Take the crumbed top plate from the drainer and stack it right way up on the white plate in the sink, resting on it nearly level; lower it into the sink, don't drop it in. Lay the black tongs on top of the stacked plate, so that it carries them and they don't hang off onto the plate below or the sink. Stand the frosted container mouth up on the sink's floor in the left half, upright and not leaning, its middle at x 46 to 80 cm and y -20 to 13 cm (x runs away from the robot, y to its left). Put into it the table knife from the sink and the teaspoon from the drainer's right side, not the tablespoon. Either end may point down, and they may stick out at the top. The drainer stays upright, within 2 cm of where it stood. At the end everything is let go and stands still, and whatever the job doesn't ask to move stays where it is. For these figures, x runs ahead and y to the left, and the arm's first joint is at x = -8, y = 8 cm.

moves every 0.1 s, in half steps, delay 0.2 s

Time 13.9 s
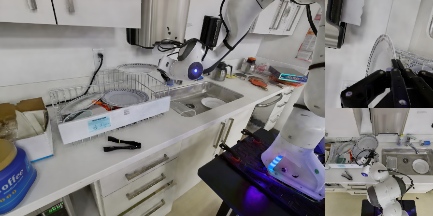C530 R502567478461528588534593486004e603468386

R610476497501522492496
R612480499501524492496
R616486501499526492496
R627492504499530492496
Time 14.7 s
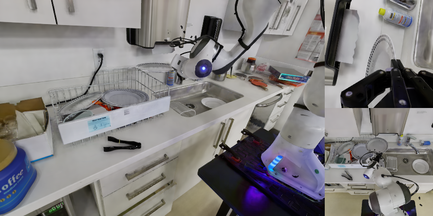C530 R527565481481529594533592478004e612463380

R598508502497526492496
R599512504497526492496
R601518506497528492496
R609526507497532490496
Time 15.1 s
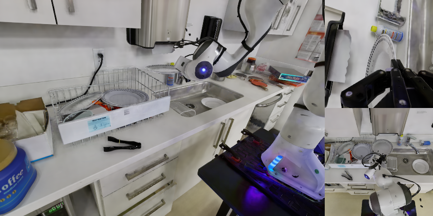C530 R538568484494530595531591473004e613463380

R593524505497528492496
R593532509495528490496
R593538511495530492496
R602546516495534492496
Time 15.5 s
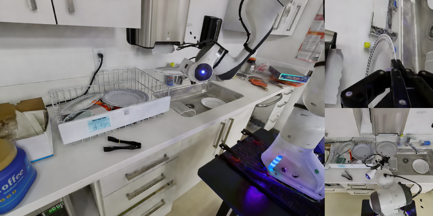C530 R550571486506531595528591469004e613463381

R587540511495528492496
R583544515495528492496
R584546519496530494496
R588550525496534496496
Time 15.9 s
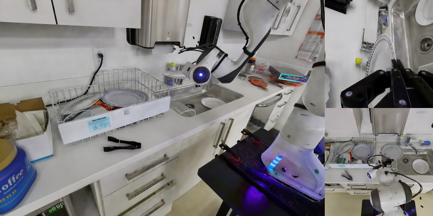C530 R561577489519532593526590464004e611465384

R572542522496528496496
R568546527496528496496
R569550531496530496496
R575558534494534496496
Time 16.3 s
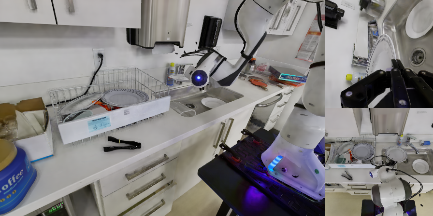C530 R572583492531533589522589459004e609467389

R563550529496528496496
R563554531496528496496
R563556535496530496496
R567562539494532496496
